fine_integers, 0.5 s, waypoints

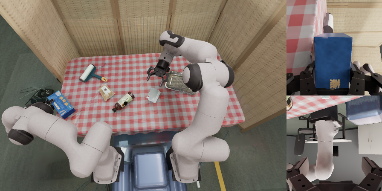R 430 -60 229, -84 45 -29, -48 -88 0, 85. L 388 683 38, 67 -74 0, 0 0 100, 46. Camera -136 11 1120, 47 0 -88, -1 -100 0
43033,-6035,22918,-22437,5707,16622,8482,38793,68340,3761,14931,5759,5777,4586

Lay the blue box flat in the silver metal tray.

43053,-6020,22902,-22446,5704,16613,8500,39965,59479,14370,15504,3634,4735,4600
